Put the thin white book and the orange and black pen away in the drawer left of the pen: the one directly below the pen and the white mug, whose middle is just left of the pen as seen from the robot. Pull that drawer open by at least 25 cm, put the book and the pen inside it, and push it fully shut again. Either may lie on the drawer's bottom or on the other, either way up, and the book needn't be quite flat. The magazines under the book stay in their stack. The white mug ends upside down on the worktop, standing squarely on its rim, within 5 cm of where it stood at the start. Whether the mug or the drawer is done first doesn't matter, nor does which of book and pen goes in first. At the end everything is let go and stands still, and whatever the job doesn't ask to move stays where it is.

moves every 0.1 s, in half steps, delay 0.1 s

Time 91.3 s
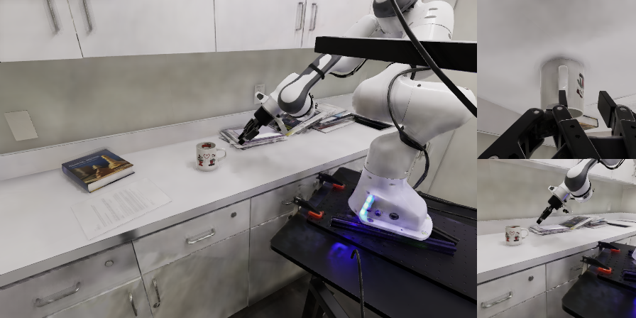C528 R501609494431573497505500400039e627496469

R462536518498498527500
R464530518500500524500
R469524519503502522500
R473520521503504518500
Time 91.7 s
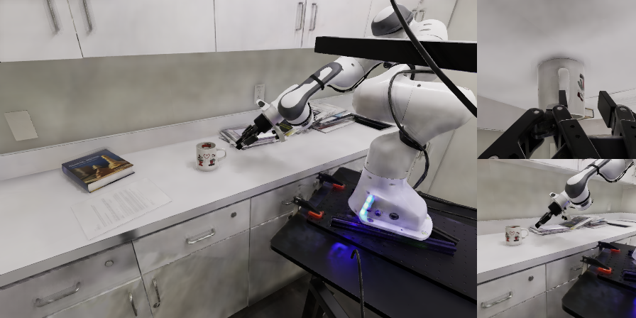C528 R498614494425566493507498400039e632509475

R475520520505504515500
R477518520505504515500
R479518520504504514500
R479518520504504514500
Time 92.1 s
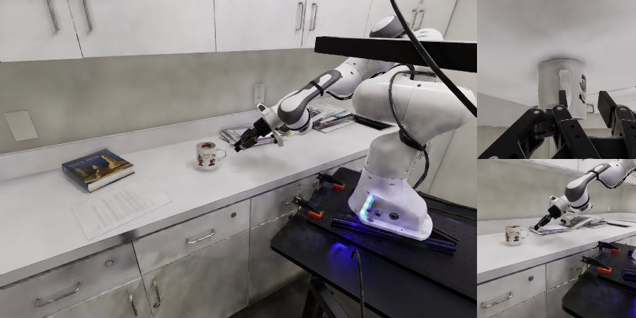C528 R497617494423563492508498400039e633516477

R483514519504504512500
R485510519506506509500
R487506518505506507500
R488502516505504505500
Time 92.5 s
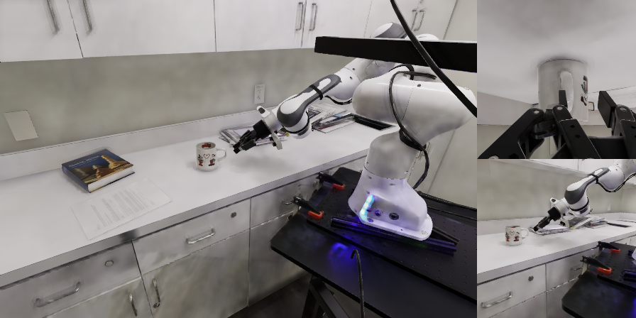C528 R496618495421561493507497400039e634520478

R490502516505504505500
R490502516505504505500
R492504513503504504500
R493504507
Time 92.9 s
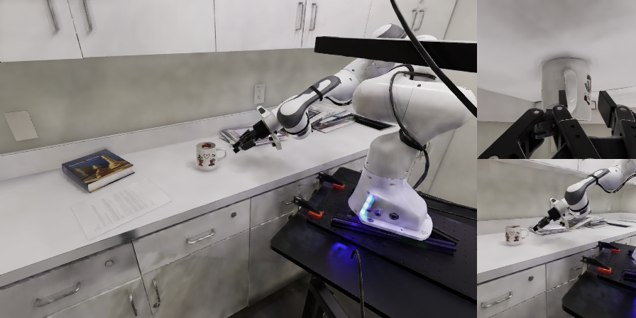C528 R495618496420560494507500400039e634521478

R495502505
hold
hold
hold
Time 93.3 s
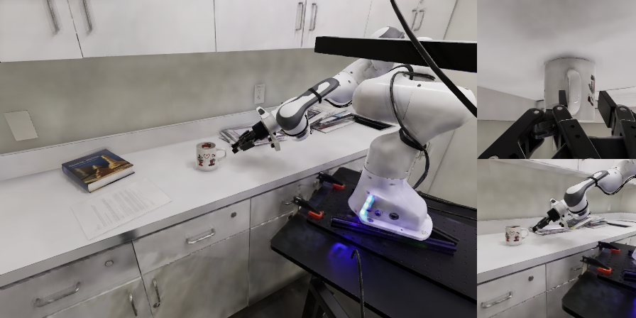C528 R494619497419559495506500400039e633523479

hold
R504498497
R504498497
R504498497
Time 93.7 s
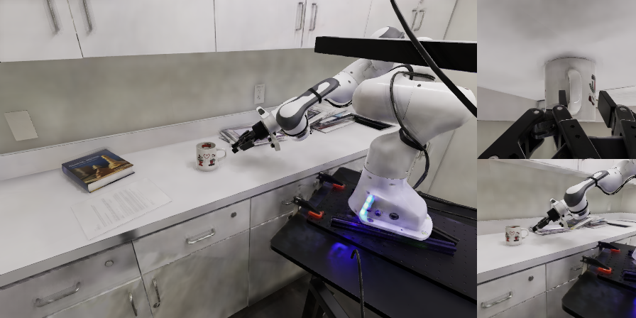C528 R494619497419559495506499400039e633523479

R504498497
R504498497
R504498497
R504498497
R504498497
R504498497
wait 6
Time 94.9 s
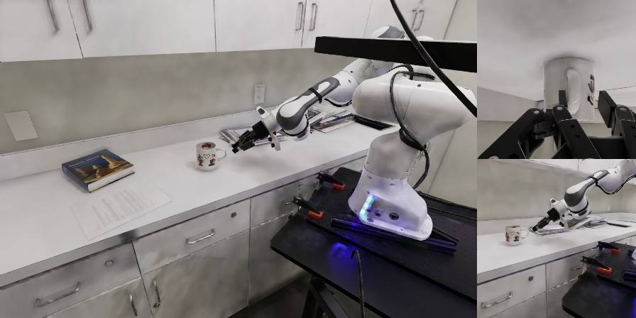C528 R494618496420559495506500400039e633522479

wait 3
R482520503
R468538505502498500500
R464540506
R453544508
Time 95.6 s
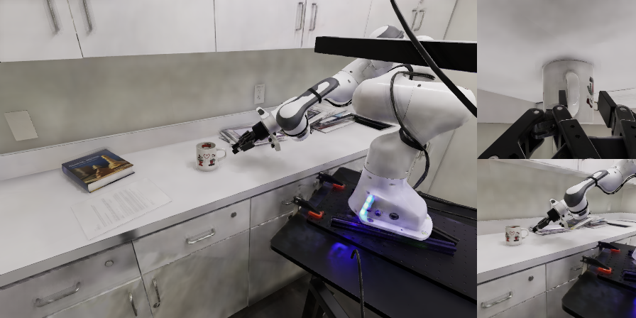C528 R494621496421561495507500400039e631522480

R449542508
R449542508
R457536509
R461534508497504505500
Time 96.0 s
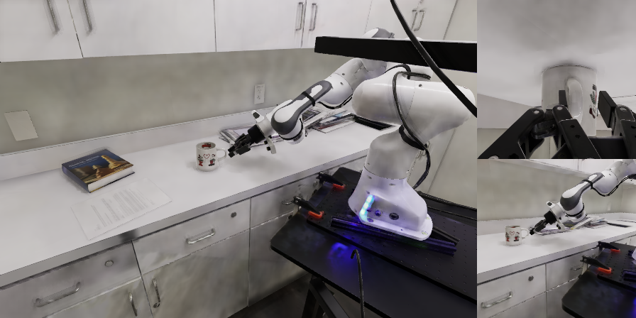C528 R489624496421561494508501400039e626524482

R467532507497504505500
R468530505497504505500
R468530503
R466530503
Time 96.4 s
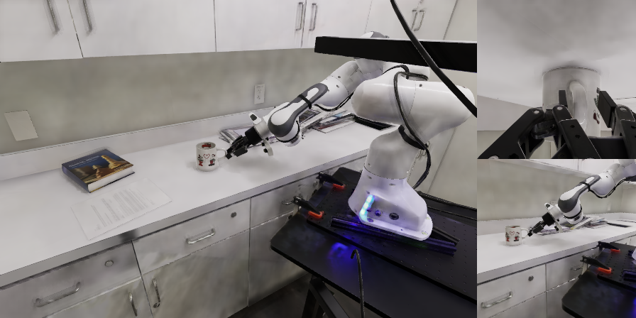C528 R486626496420560495507501400039e623527483

R466532503
R470530505
R476526504
R480522503
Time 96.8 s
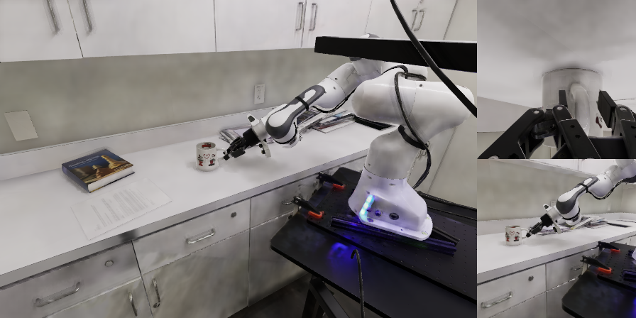C528 R484627496420560495507501400039e621528483

R484522503
R484520503
R486520502
R486518502
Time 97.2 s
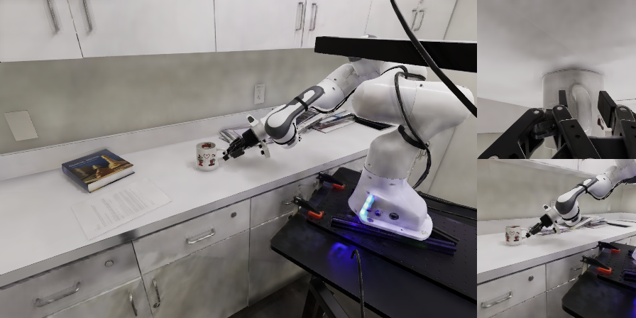C528 R483628497420560495506500400039e620529484

R488514500
R494508501
hold
hold
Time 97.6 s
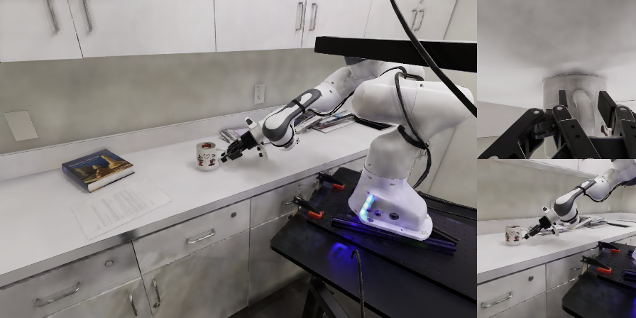C528 R482630497419559495506499400039e619532484

R504498501
R504496499
R504496499
R504496499
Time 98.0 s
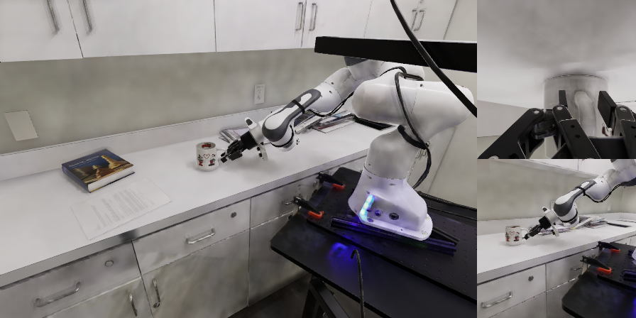C528 R482630497419559495506500400039e619532484

R504496499
R504496499
R504496497
R504496497
R501496496
R501496496
R501496496
R502498498
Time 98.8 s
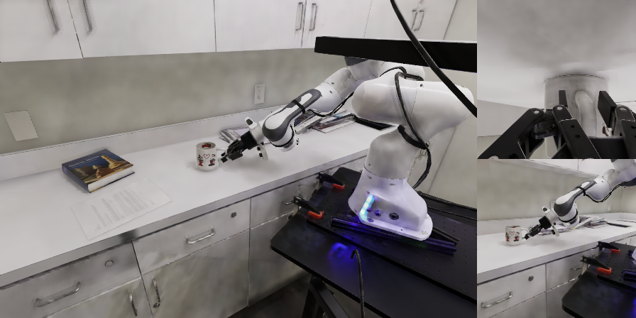C528 R482630497419559495506500400039e619532484

hold
hold
hold
R502500500500498498460
R502500500500498498460
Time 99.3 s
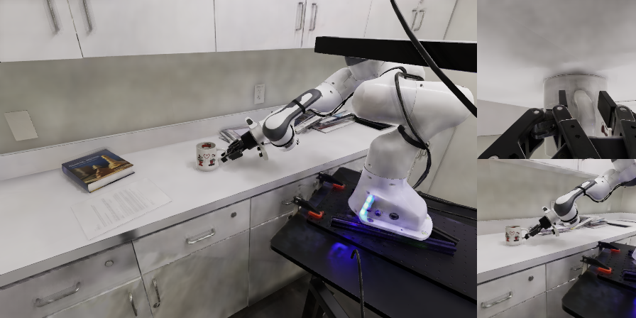C528 R482630497419559495506500400037e619532484

R502500500500498498463
R502500498500498498473
R502502498500498498483
R502502498500500498483
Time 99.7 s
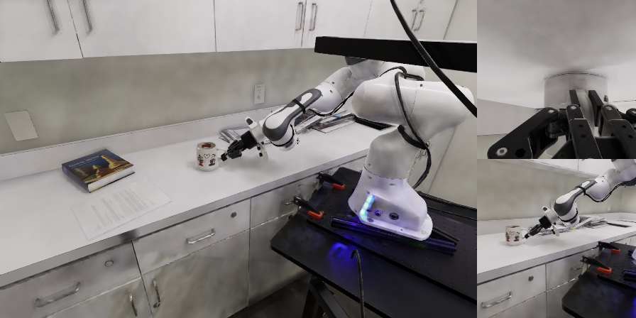C528 R482630497420559495506500400017e619530484

R502502498500500500483
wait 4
R500478498
R500454498500500498490
R489428498499494496490
R478404500501490496490
R459388498502482498490
R447384496500478498490
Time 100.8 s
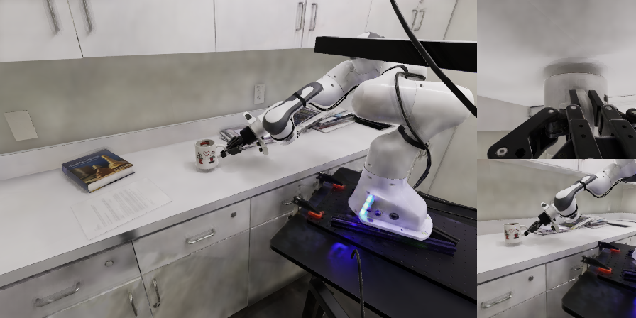C528 R480621495422561490514501401017e620525483

R437384496500474498490
R427384502500472500490
R441414513468508493490
R459442523439544485490
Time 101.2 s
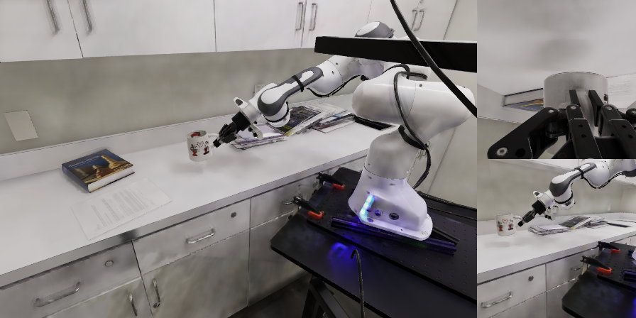C528 R473607490427564476528496404017e620519481

R474468528418570479490
R480480527411582474490
R480480526406586470490
R482480525406588469490e466458489
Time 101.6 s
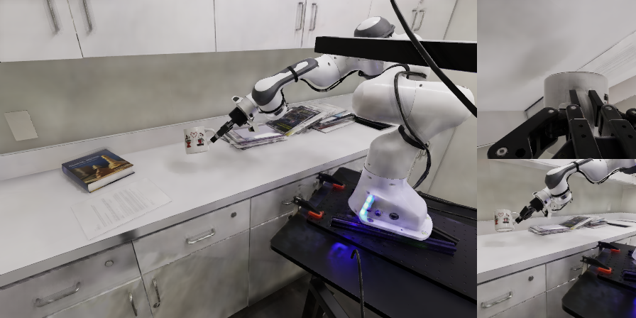C528 R472605491426562472492451413017e618515481

R482480527406590467490
R484482527406592467490
R486484529406592467490
R486484529407592464490
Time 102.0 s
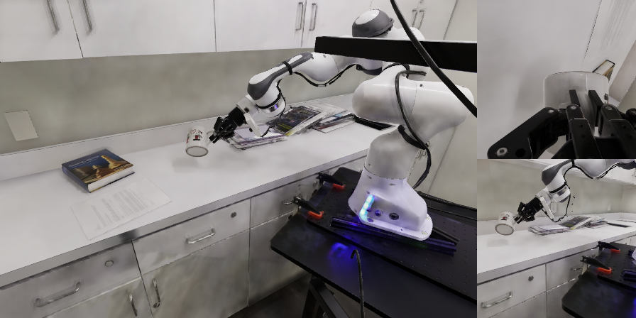C528 R471605491426561472452422460017e614510479

R486484529407590464490
R486484527407590464490
R484482527407590464490
R484482527405590465490
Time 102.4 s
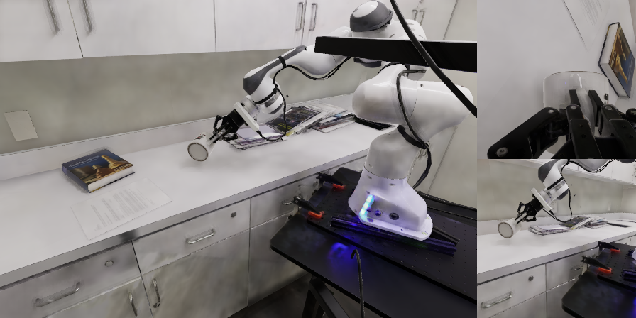C528 R472605491425560473434430525017e610504477

R484482529405588465490
R482482529403588465490
R482480527401586465490
R480478526402586467490
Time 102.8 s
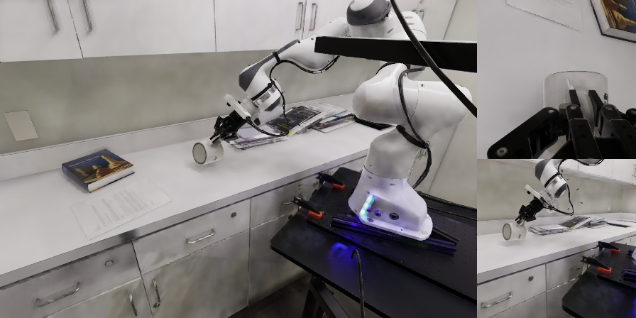C528 R473606491425561475448469579017e605498473

R472472527423554488490
R464470526447522511490
R460470527462502530490
R458476531468494540490
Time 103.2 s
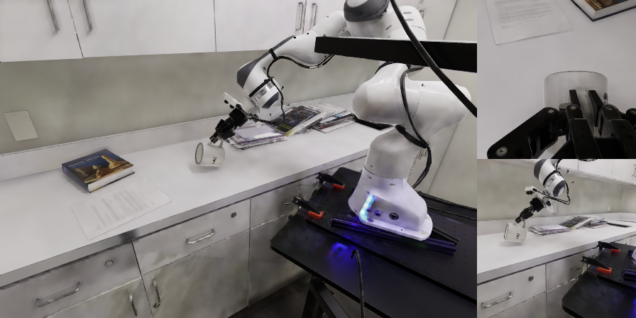C528 R471604491423557470462497592017e603498473

R455480534469490547490
R451484534472488553490e545650568
R451490534474488555490e536662563
R453498534474486555490
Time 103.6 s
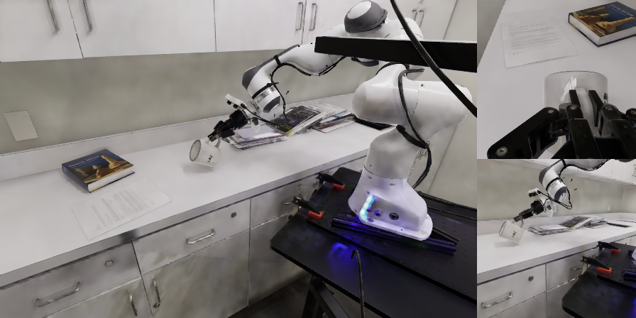C528 R469603491417538458455501589017e608510479

R460524531474488553490
R467548532474488551490
R481552533480494538490
R490550536486498527490
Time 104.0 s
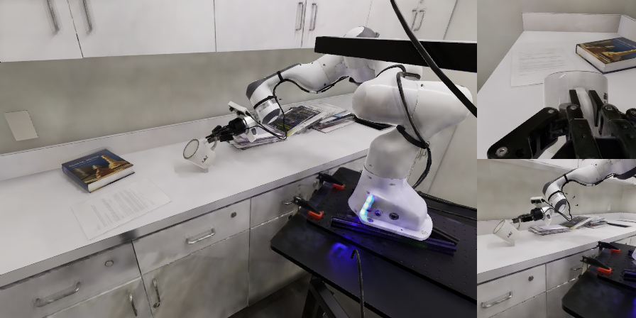C528 R467607492416515449448500585017e611526484

R498538537490500516490
R505536534495500509490
R511542533
R517548532
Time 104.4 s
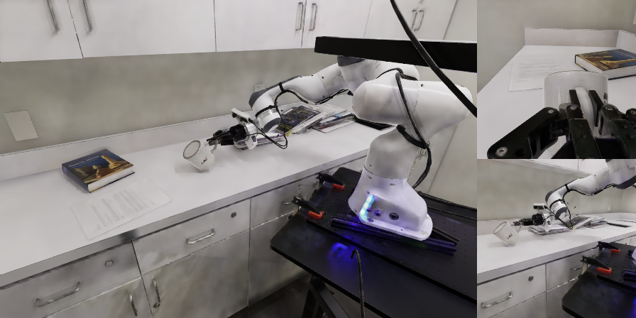C528 R468609495415507448447500585017e611535485

R521556533
R525562532
R527570532e494536501
R527574530e492536501
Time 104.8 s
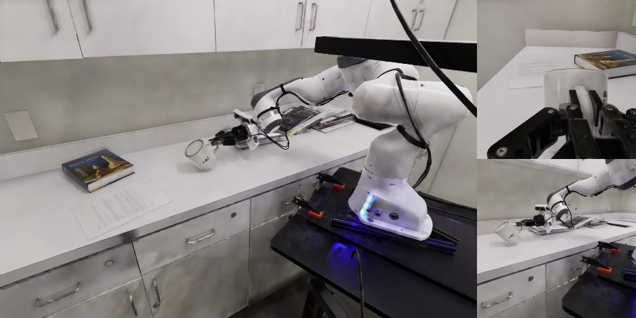C528 R470610497415506447447500585017e612536485

R527578528505502491490
R522580525506504487490
R520578521509502482490
R517576518511502482490
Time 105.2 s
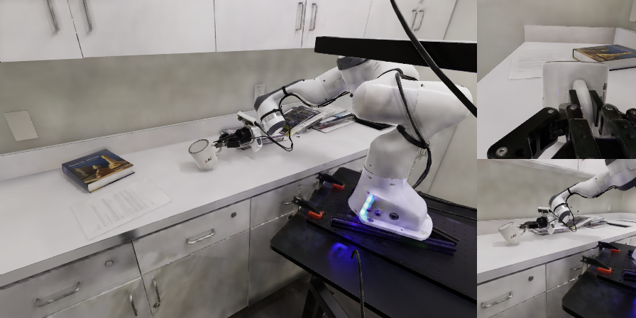C528 R474615501415507448448500585017e612537485

R516574514511500480490
R512568510511500482490
R510568511511500480490
R509568509511500480490
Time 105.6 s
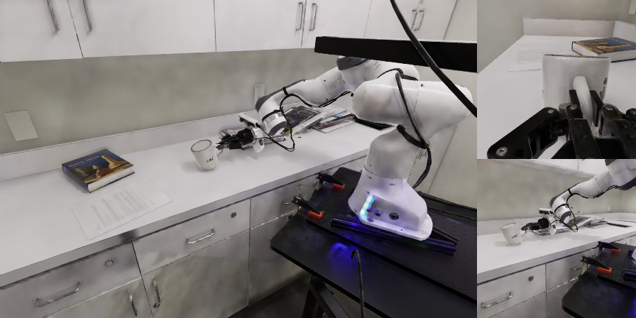C528 R476618502415511449448500586017e612537485

R509568509513500478490
R509568509513500478490
R507564507511500480490
R507558505509500482490
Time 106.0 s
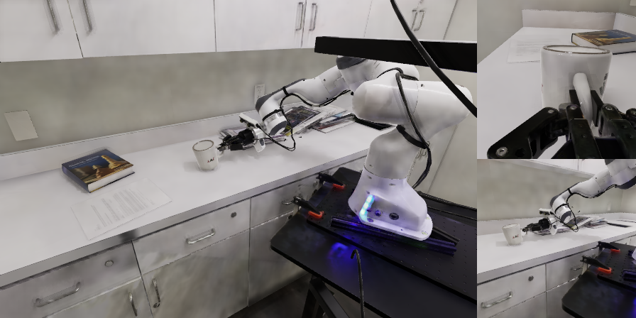C528 R478621504415515449448499586017e612536485

R504554501507500483490
R502550502506500485490
R502546500504500485490
R502544500504500487490
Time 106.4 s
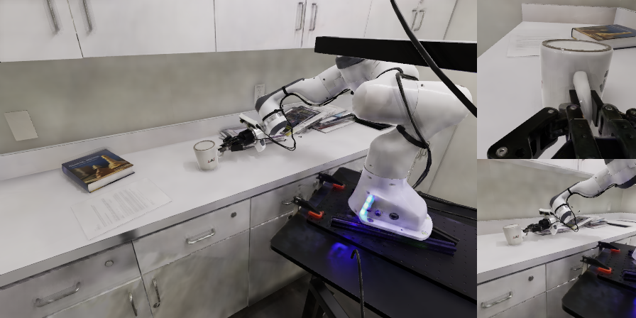C528 R478622504416518449448498586017e611535485

R500538498502500488490
R498526498501500492490
R498514500
R498512500
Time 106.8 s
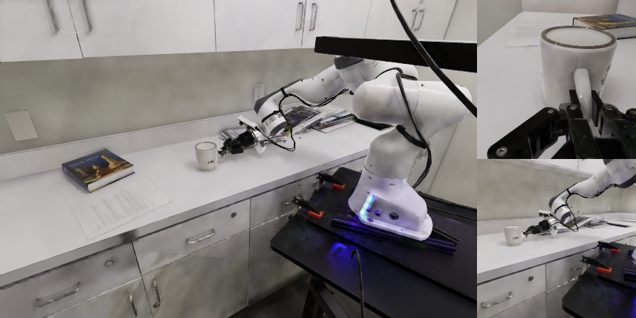C528 R478626504417522449448499585017e610535485

R500512500
R500512502
R500512502
R500512502498500498527
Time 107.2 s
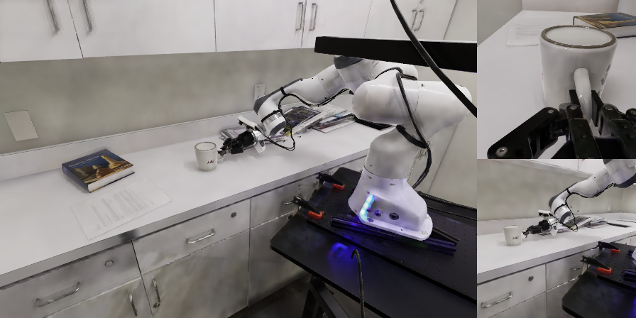C528 R478626504417522449448499585017e609535485

R500512502498500498527
R500512502498500498527
R498500502498500502519
R497490505497502505510
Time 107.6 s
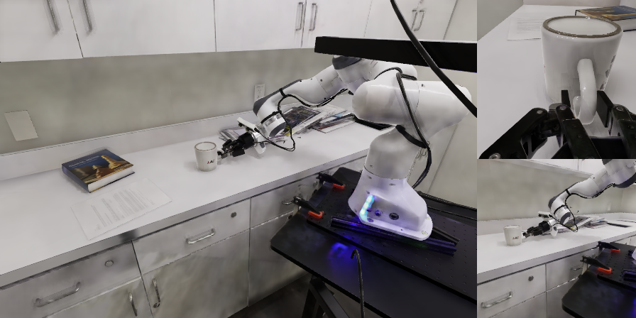C528 R478629503418525449447500585043e609535485

R499488506
R499488504
R498488502
R498488500
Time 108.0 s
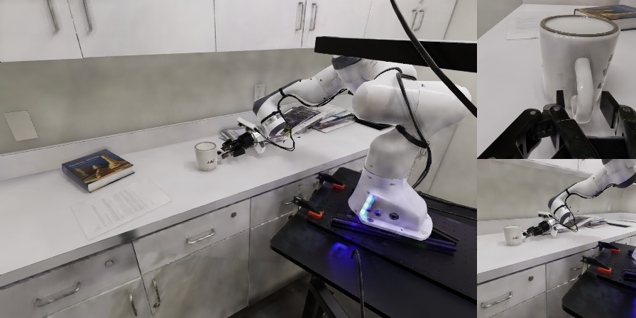C528 R478629504417525449448500585044e608535485

R498490498
R500492498
R500494498
R520492509
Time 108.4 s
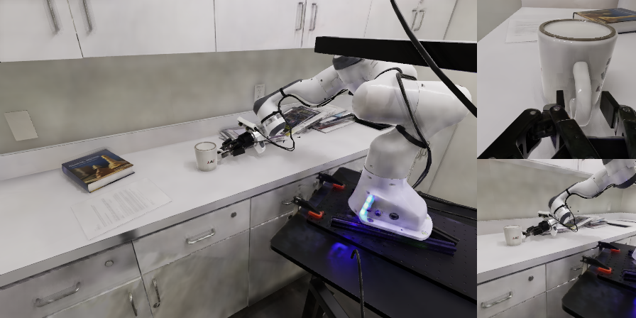C528 R478628504417523449448500586044e610535485

R538488522
R556480534
R565474538
R569456536504498497520
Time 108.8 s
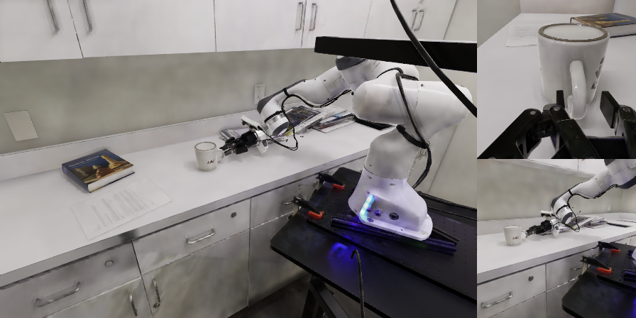C528 R484625508415519451450501586044e614535485

R568440532505496495520
R565420526507494493540
R564406518506492489532
R549432502506492489523
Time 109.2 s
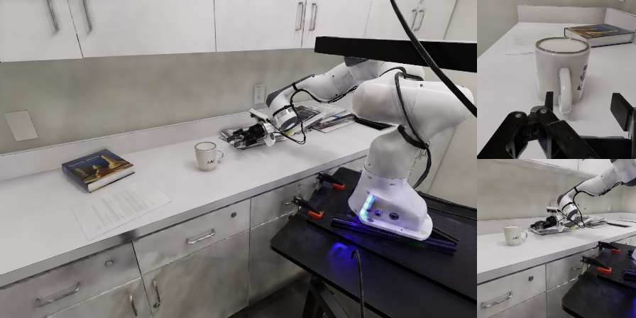C528 R492614516414517451451499587074e619531484

R535462490506494487513
R519490481504494487500
R511504478504494489500
R509508480503496491500
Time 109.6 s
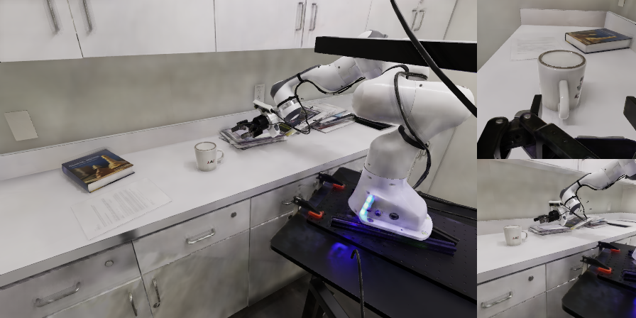C528 R495609517415518450450500586087e622525483

R510508484505496491500
R509506491505496491500
R508504497505498493500
R506504501503500493500
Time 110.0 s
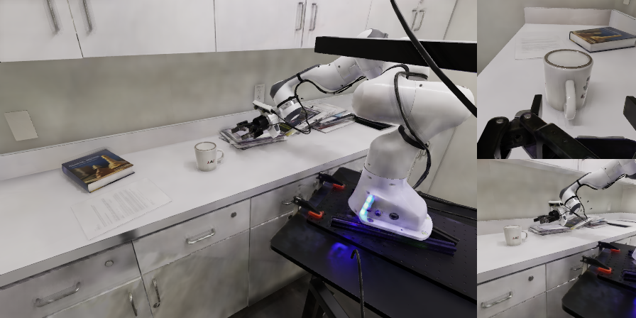C528 R496609515416520449448500585087e622523482

R502504502
R498506500
R494506501
R492504501
